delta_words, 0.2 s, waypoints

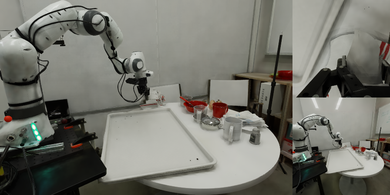R -30 368 1219, 10 99 4, -57 2 82, 50. Camera 459, -2 28 96, 100 5 0

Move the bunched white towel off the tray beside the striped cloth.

R left 33 down 18 near 2 cw 1 tipleft 2 close 39
